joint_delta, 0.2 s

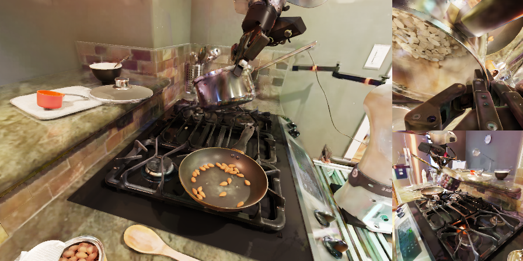R joints 24 -32 -25 -136 20 120 -41, 456 74 294, 21 51 -83, -59 75 31, 7. Camera 410 584 387, 24 -85 -48, -95 -30 6

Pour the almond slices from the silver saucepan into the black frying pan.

R519511511514544475557493
